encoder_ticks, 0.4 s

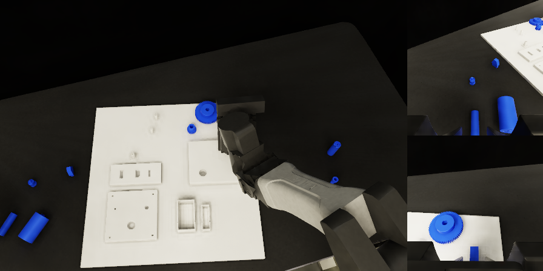R joints 15 112 60 19 23 14, 487 -177 30, 85 -17 -51, -20 -98 0, 32. L joints 35 110 71 -24 58 60, 405 377 59, 67 -57 -47, -65 -76 0, 35. Camera 146 -5 777, 42 -12 -90, -29 -96 0
2219,3324,2727,2265,2304,2209,32,2442,3302,2852,1776,2711,2730,35

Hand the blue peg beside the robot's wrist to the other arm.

2219,3324,2727,2265,2304,2209,14,2442,3305,2851,1778,2712,2730,35
